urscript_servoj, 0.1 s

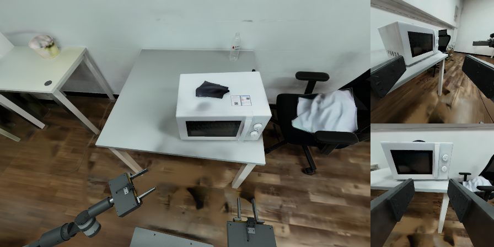R joints 68 -86 66 122 -54 -23 -133, 473 -345 894, 99 10 -9, 10 -99 0, 48. L joints -84 -69 146 -118 49 12 -55, 489 75 893, 64 -77 1, -77 -64 0, 86. Torso joints 474. Base. Camera 338 -189 1642, 53 18 -83, 19 -98 -9
servoj([1.1891, -1.5010, 1.1475, 2.1354, -0.9362, -0.4052, -2.3213]) # right
rq_move(112) # right
servoj([-1.4698, -1.1987, 2.5552, -2.0628, 0.8472, 0.2038, -0.9528]) # left
rq_move(0) # left
set_torso([0.474])
set_base([0.000, 0.000, 0.0000])

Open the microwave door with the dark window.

rq_move(116) # right
set_base([0.010, 0.000, 0.0007])
